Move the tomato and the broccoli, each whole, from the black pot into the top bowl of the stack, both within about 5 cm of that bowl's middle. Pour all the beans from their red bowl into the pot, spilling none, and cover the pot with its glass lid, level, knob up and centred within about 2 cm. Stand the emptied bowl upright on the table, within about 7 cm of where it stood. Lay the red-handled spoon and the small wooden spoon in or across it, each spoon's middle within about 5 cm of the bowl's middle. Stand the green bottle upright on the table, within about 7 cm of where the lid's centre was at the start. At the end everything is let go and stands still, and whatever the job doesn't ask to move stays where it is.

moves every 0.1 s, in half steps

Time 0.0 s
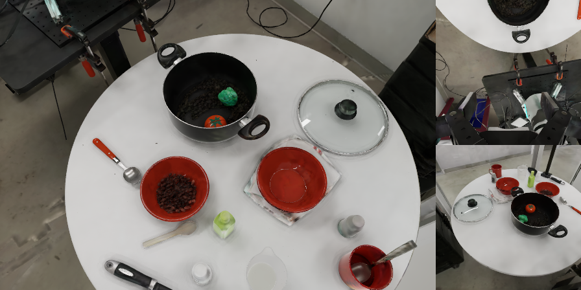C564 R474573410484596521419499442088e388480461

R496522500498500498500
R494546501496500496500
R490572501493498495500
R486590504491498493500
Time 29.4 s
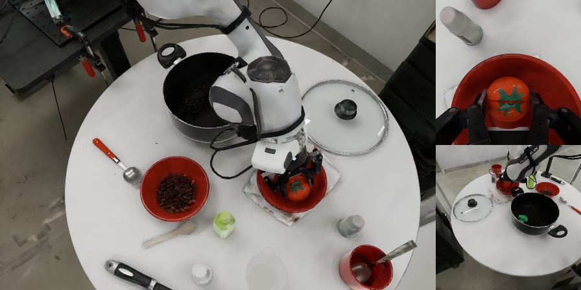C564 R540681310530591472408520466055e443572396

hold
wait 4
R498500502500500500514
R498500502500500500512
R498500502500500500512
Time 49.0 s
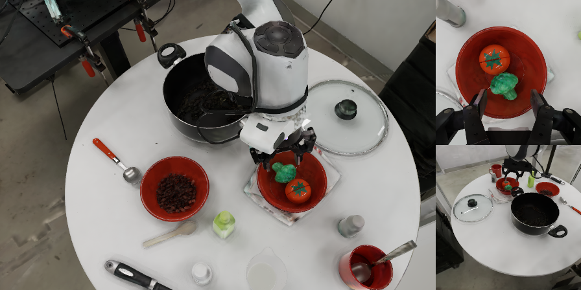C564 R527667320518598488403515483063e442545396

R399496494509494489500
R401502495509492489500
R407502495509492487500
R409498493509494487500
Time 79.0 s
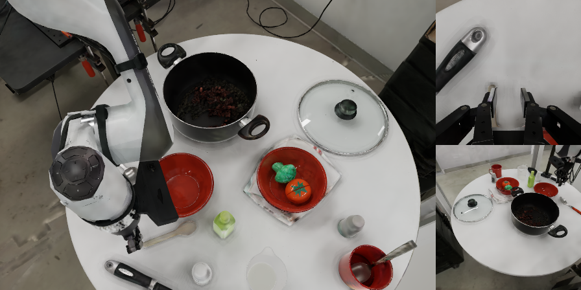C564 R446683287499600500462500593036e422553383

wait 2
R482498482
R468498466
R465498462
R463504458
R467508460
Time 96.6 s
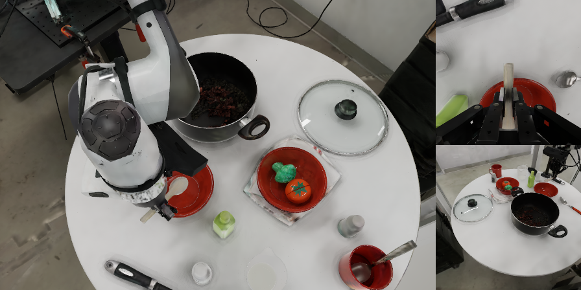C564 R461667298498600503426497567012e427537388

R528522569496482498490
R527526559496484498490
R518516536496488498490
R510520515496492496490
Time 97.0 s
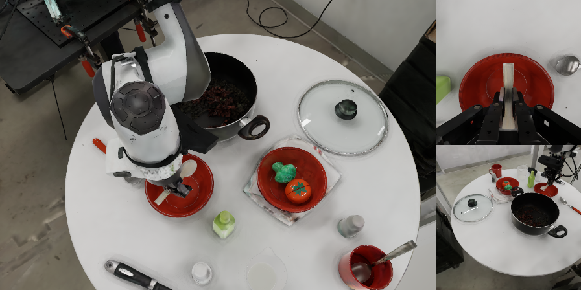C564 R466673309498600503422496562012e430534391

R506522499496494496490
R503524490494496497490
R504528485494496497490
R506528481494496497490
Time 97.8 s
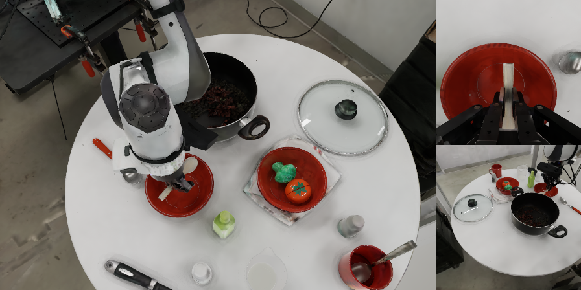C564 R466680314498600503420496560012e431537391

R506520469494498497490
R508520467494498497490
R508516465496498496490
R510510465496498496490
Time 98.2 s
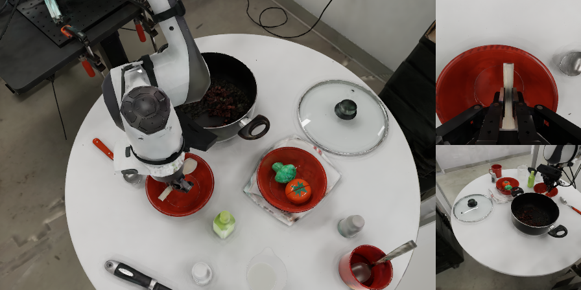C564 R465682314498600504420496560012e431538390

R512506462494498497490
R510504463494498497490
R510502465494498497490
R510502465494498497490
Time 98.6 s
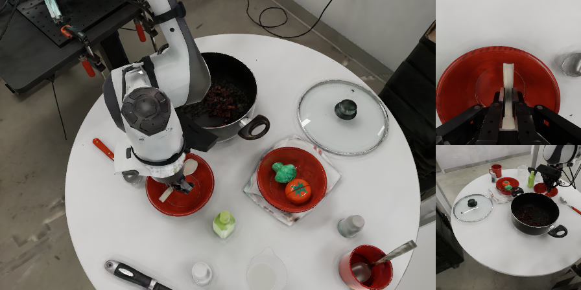C564 R466683313498600503420497560012e431539390

R508502467
R505502473
R500502482
R499500490
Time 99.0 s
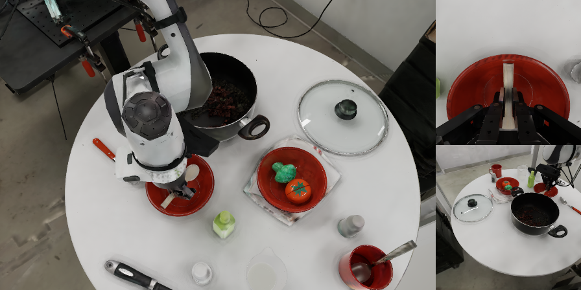C564 R467683310499600501419499559012e431541390

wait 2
R500498504
R500498504
R500498504
R500498504
R500498504
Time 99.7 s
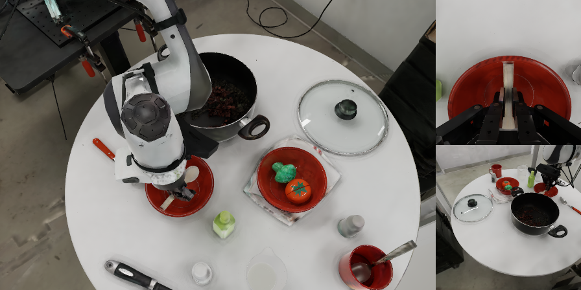C564 R467683309499600500419499559012e431541389

R500498504
R498498504
R498498504
R498498504
R498498504
R498498504
R498498504
R498498504
R498498504502500500523
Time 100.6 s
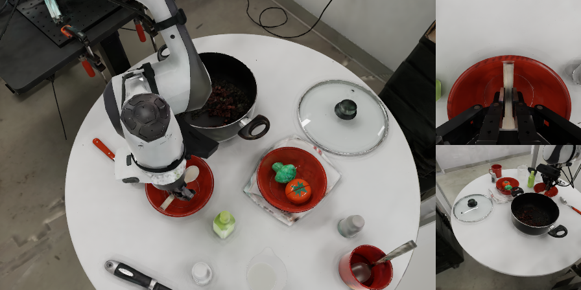C564 R467683309499600501420499559012e431541389

R500498502502500500523
R500496502500500500522
R500496502500500500513
R500496502500500500505
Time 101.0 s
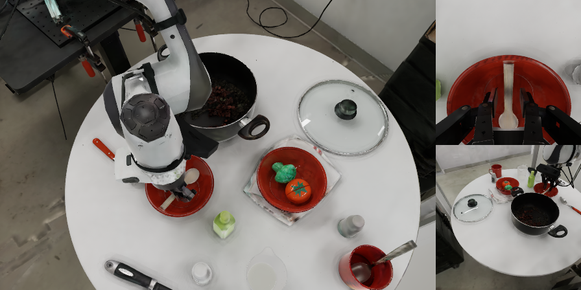C564 R467683309499600501419499559035e431541389

hold
hold
hold
hold
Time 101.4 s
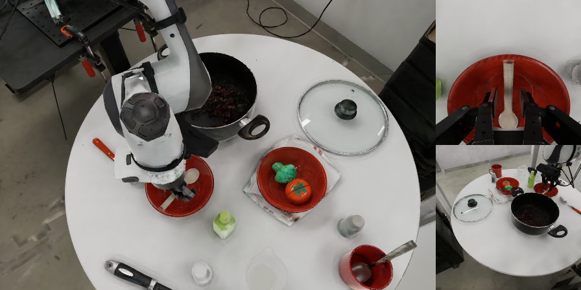C564 R467683310499600501419499559035e431540390

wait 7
R500480498
R500458498
R483438506500488500500
R465426514502474500500
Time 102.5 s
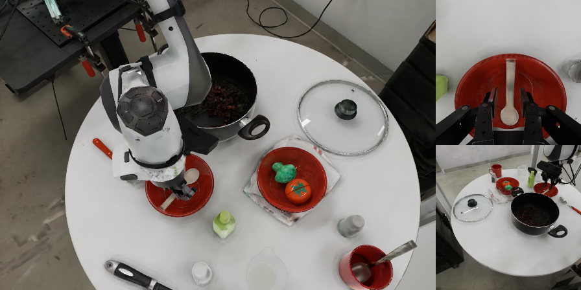C564 R467678309500600500418500557035e430537390

R446442524502460502500
R435462528502452502500
R429482530502448502500
R431494528500448500500
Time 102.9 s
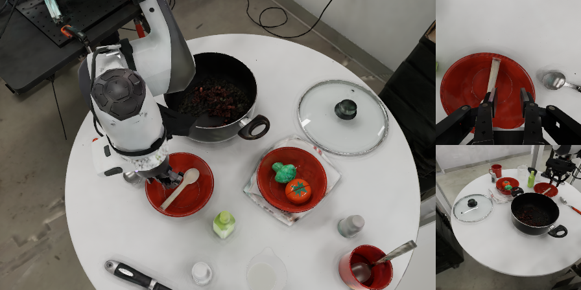C564 R458672312499600501407498537035e426529391

R435500528500446498500
R439500525500446498500
R441498525500446498500
R442498523500446498500
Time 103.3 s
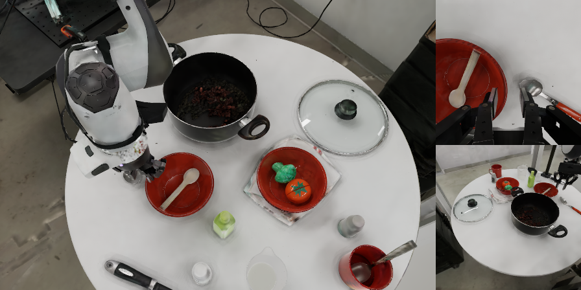C564 R448673316498600501401498511035e420525390

R444498521500444496500
R444498521498444496500
R444500519498444496500
R444500519498446496500
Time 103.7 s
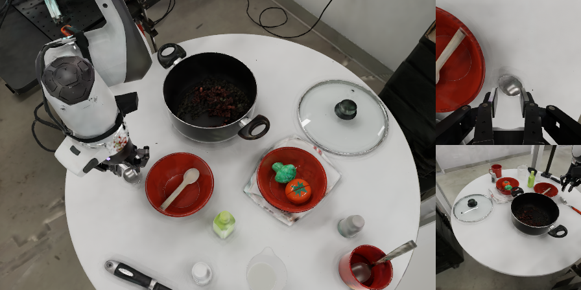C564 R439674320498600501401499484035e413522389

R446500518498446496500
R448502516498446496500
R448504516498446496500
R448504516498444496500
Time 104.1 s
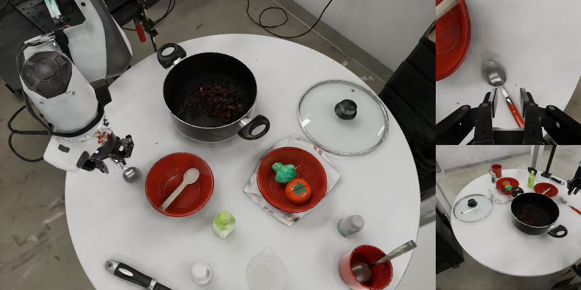C564 R430676323499600501409499458035e407520388

R451506514498448496500
R457504511498454496500
R466504506498462496500
R480500500498474496500
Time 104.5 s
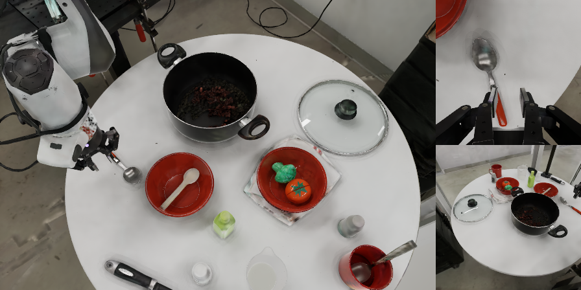C564 R423678326499600501421500439035e401520387

R486498498498478496500
R489498495498480498500
R489500495498480498500
R487500495496480496500
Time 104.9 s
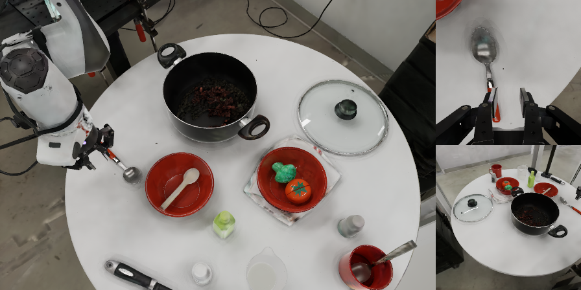C564 R421678328499600502427500432035e399520387

R485500494496482496500
R483502494496482496500
R489500493498486496500
R495498491498490496500
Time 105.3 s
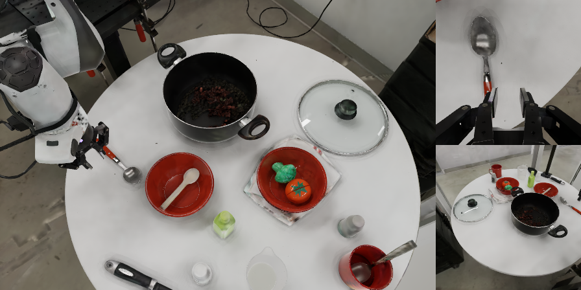C564 R418679329499600502432500426035e398520387

R503498488498494496500
R505496487
R505496487
R503496488
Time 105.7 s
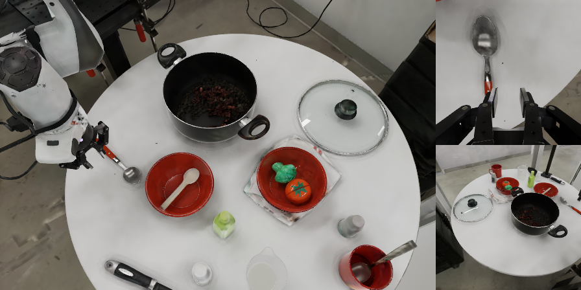C564 R418679329499600502434501425035e397520387

R500498486
R499498488
R501500490
R501500494
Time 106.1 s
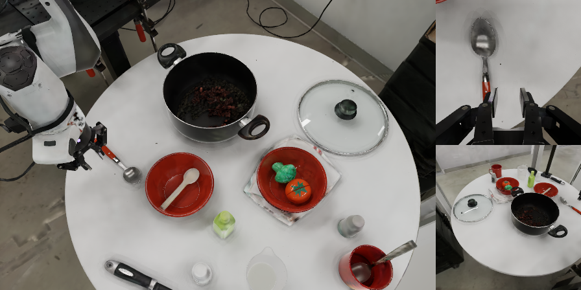C564 R418678328500600501434501425035e395520387

R504502496
R504502498
hold
R500504500
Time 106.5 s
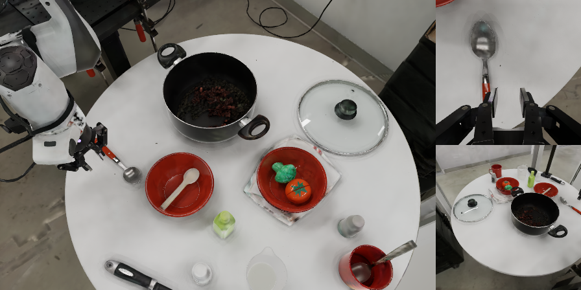C564 R418678327501600500434501425035e395520387

R500504500
R500504500
R500504500
R500504500
R500504500
R500504500
R500504500
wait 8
R502490516500500502506
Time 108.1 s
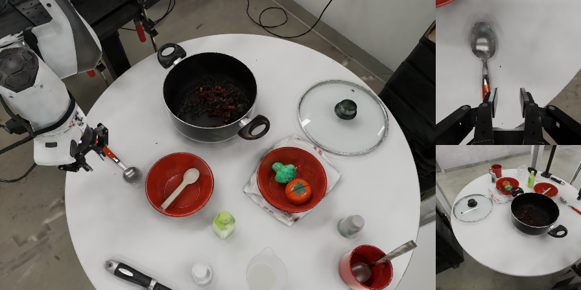C564 R419678327501600500434501425035e396520386

R507480529500500502506
R516494554
R523504574
R518506570
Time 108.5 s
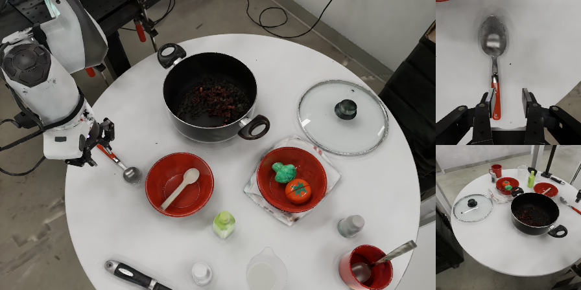C564 R421680333499600502434501425041e399520387

R512518555
R504524534
R500528520
R499532512
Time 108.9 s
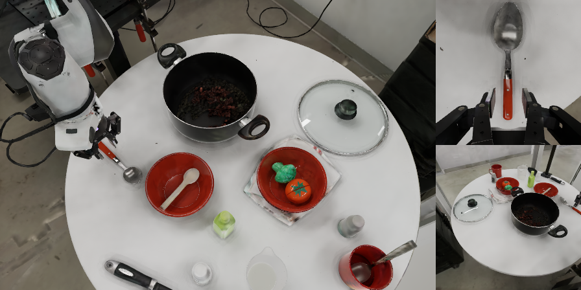C564 R422684338498600502434500425041e402521387

R501530508
R502528504
R504524500
R505522495
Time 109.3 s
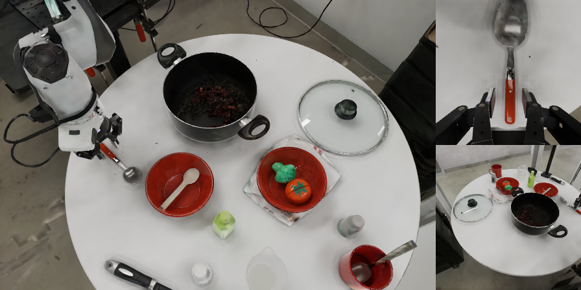C564 R422688340498600502434501425041e403524385

R505522495
R505522493
R505518495
R505512495
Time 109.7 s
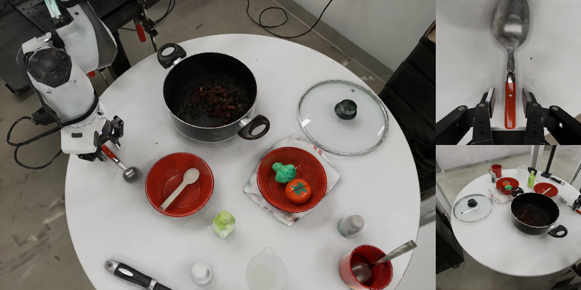C564 R422690339498600502434501425041e403526384

R505508495
R505504495
R504502496
R504502498
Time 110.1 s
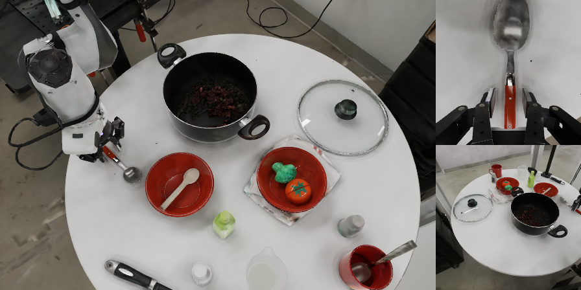C564 R422691339499600501434500425041e404527384

hold
hold
hold
hold
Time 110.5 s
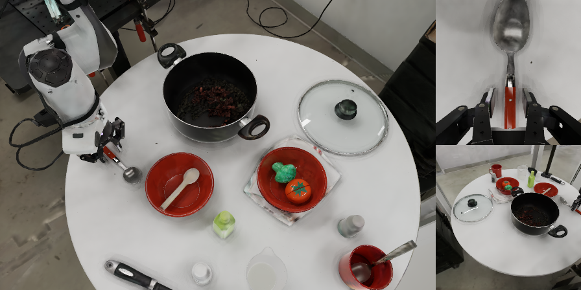C564 R423691339500600500434500425041e404528384

hold
R498498502500500500460
R498498502500500500460
R498498502500500500463
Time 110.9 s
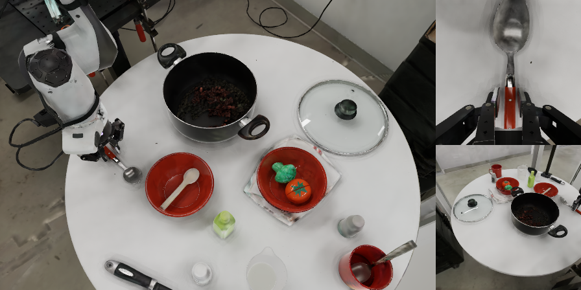C564 R423691339500600500434500425023e404528384

R498498502500500500473
R500498502500500500481
R500498502500500500486
R500498502500500500487
R500498502500500500487
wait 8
R495476507
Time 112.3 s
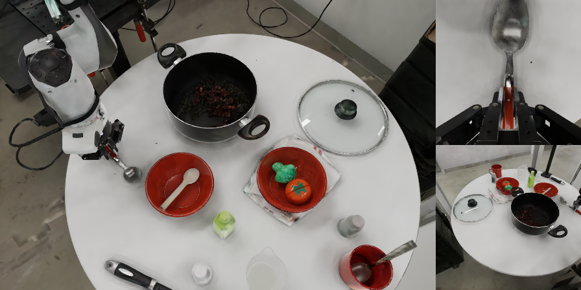C564 R423691339500600500434500425014e403527384

R489452511
R484410514
R482372514
R515366494
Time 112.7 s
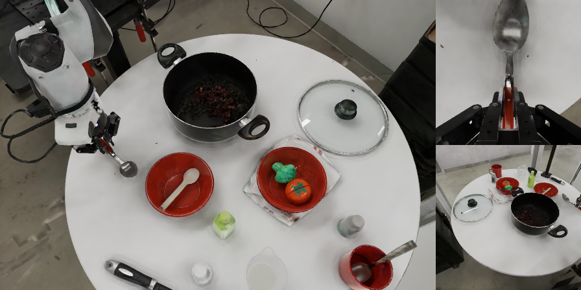C564 R422682339500600499434499425014e403520388

R552372480504500504490
R579408469506500503490
R590446463506500503490
R592476459506502501490
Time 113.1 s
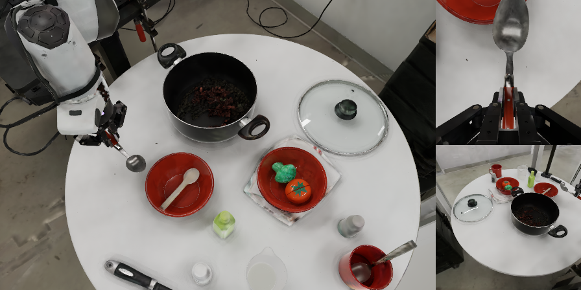C564 R432667335498600499435498424014e403510395

R570496464506502501490
R572504457506502501490
R575510453508504501490
R586512446508504501490
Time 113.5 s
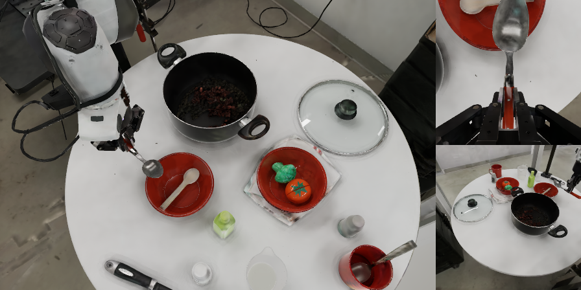C564 R442665331497600499435498424014e408512394

R575512453506504499490
R579514451506502499490
R581514450506502499490
R586512448508502499490
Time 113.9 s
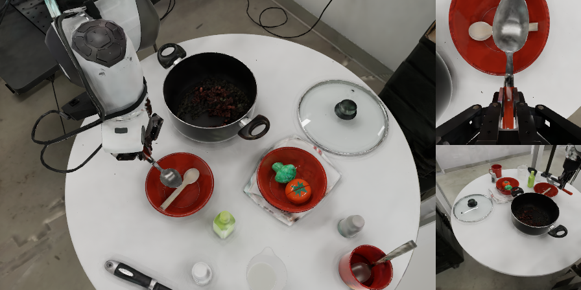C564 R453665325496600500435497424014e412516393

R577512453508504499490
R566528460508504499490
R554540465506504499490
R545548471506502499490
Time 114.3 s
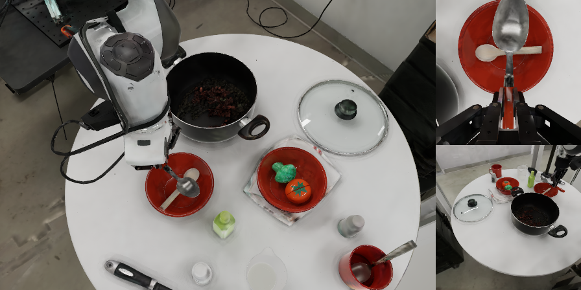C564 R461667321496600500435498424014e416521391

R539546473506502499490
R531540476506502499490
R522534479506504499490
R514530482506504499490
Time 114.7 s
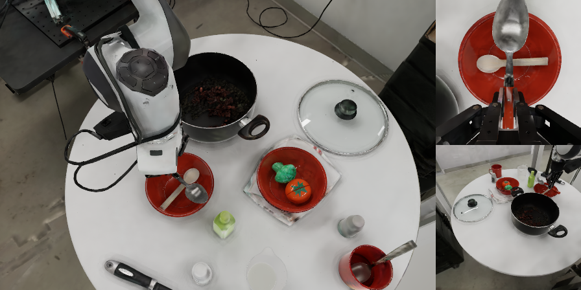C564 R465672319496600501435498424014e418527389

R508530485506504499490
R507528487
R507530489
R505526489
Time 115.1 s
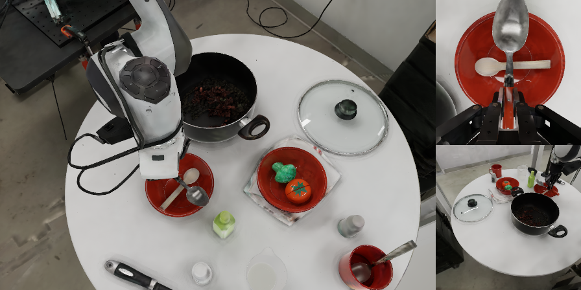C564 R465675319496600501434499424014e419529388

R505520489
R505514489
R507510489
R507508489
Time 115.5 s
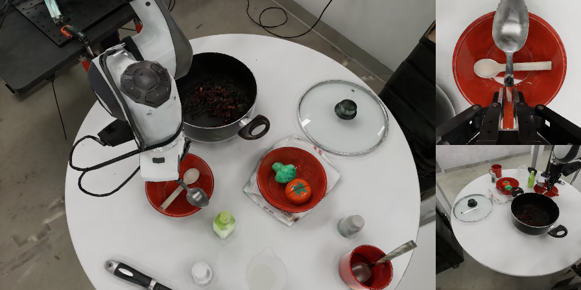C564 R465676319496600502434499425014e419531387

R505508491
R504506496
R502504498
hold
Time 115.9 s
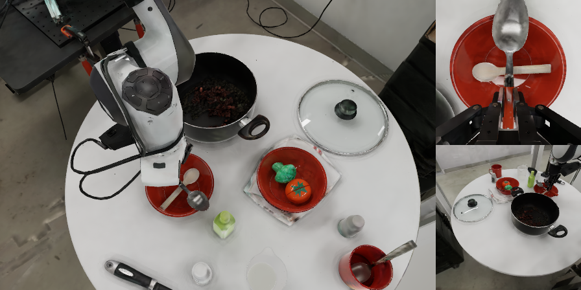C564 R466677318496600503433500426014e419532387

hold
hold
hold
hold
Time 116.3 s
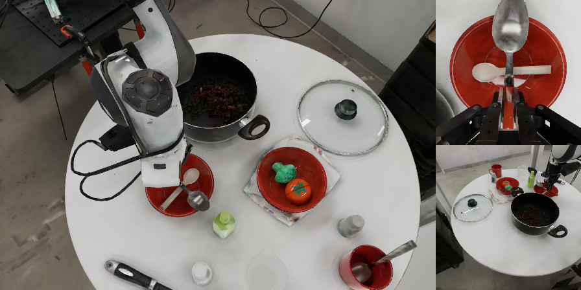C564 R466677318496600503433500425014e419533386

hold
hold
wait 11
R500498502500500500521
R500498502500500500521
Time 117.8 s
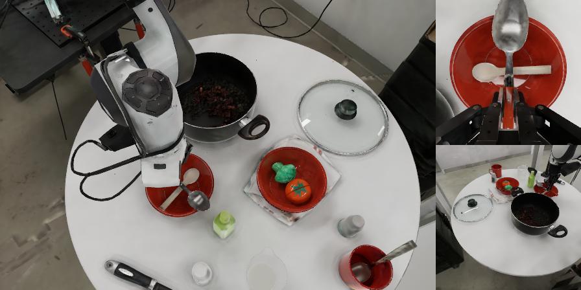C564 R466677318496600503434500425018e419533386

R500498502500500500521
R498500502500500500512
R498500504
hold
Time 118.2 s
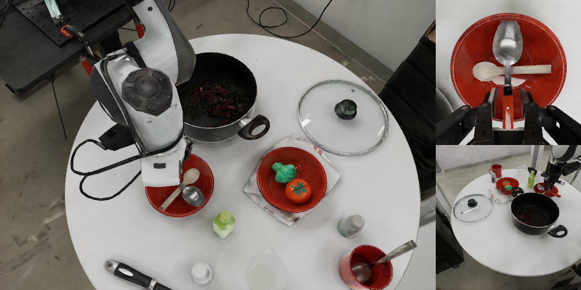C564 R466677318496600503434500425035e419532387

hold
hold
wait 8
R502478498
R502458498
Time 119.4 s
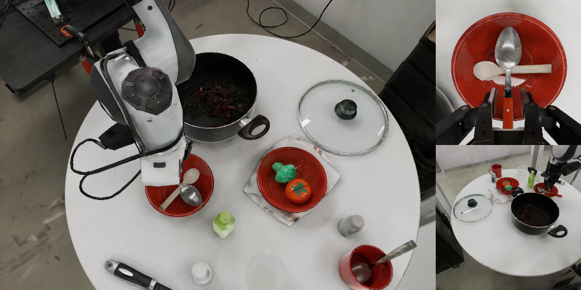C564 R466676318496600503434500425035e419531387

R525430509498498496500
R547410523497496494500
R567422536497494492500
R576442544495494493500
